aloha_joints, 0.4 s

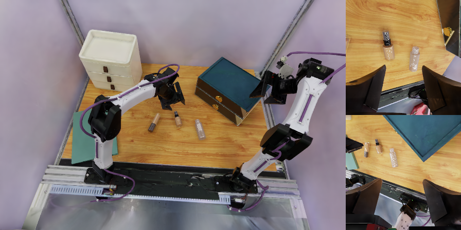R joints -27 99 116 -92 -38 -19, 313 -359 302, 45 45 -77, 6 -88 -48, 85. L joints -36 112 95 -43 5 -55, 355 -7 143, 34 -36 -87, 23 -86 45, 70. Camera -182 6 949, 51 1 -86, 5 -100 3
[-0.626, 1.956, 1.651, -0.754, 0.088, -0.968, 0.82, -0.474, 1.733, 2.024, -1.613, -0.657, -0.327, 1.00]

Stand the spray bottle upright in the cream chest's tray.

[-0.755, 2.173, 1.984, -1.140, 0.053, -1.142, 0.82, -0.474, 1.733, 2.024, -1.613, -0.657, -0.327, 1.00]
